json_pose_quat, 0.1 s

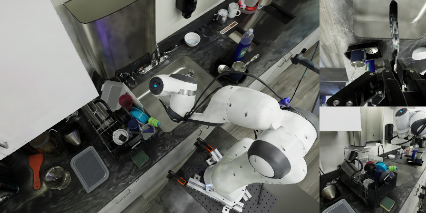R 419 -198 305, 3 -67 -74, 100 -1 5, 12. Camera 98 344 1251, 31 -33 -89, -74 -67 -1
{"arm": {"position": [0.419, -0.198, 0.305], "rotation": [0.268, 0.672, 0.649, -0.238], "gripper": 0.012}}

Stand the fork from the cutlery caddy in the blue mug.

{"arm": {"position": [0.415, -0.235, 0.295], "rotation": [0.266, 0.666, 0.655, -0.238], "gripper": 0.000}}
